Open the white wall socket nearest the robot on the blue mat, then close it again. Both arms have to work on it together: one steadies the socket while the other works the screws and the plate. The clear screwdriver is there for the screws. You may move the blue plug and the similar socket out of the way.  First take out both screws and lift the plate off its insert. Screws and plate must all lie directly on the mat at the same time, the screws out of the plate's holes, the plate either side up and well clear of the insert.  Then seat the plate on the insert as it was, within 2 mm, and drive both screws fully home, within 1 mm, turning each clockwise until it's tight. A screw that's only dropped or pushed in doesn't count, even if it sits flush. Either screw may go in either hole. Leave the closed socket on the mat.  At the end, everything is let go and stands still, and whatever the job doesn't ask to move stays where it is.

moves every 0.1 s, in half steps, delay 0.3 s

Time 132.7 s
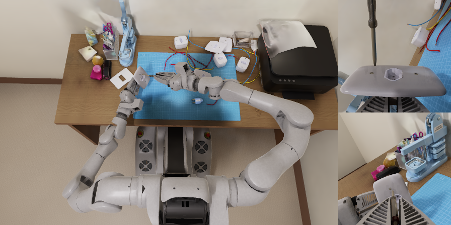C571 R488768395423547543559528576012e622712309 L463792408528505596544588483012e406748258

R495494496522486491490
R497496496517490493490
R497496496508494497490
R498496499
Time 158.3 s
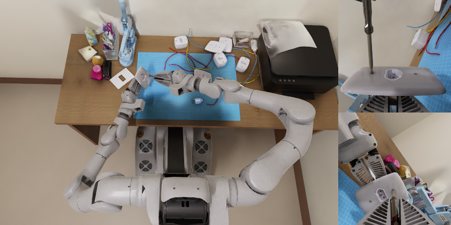C571 R487768393419544539483418555012e623706310 L466791408528504596544588484012e407748258

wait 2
L499500502
L496502503
L495504502
L494504504
L494504504
L496502503
hold
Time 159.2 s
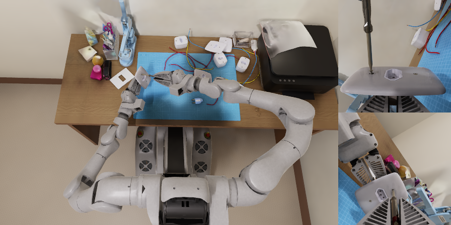C571 R487768393419544539482418554012e623706310 L465792408527504596543589484012e407748258

hold
hold
hold
hold
hold
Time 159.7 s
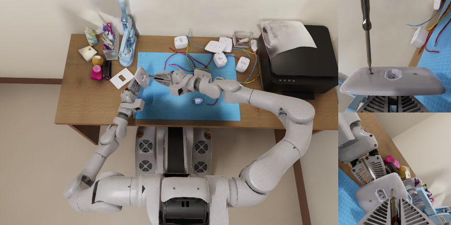C571 R487768393419544539482418554012e623706310 L465792408528504596543589483012e407748258

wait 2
R501500498512494493490 L500500500
R501500498524486487490 L501498498
R497494501535478483490
R499494502543474481490 L504498497
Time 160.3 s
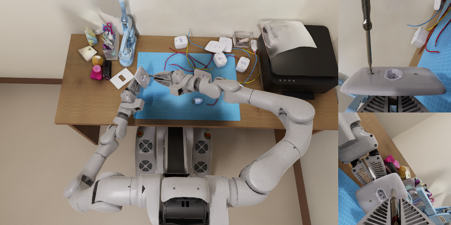C571 R487769392419544539481417553012e622706310 L465792409528504596543589484012e407748258

R499494502543476481490 L504500497
R501494503538478481490 L501500498
R500494504528484487490 L501500498
R497492505519490493490 L501502498
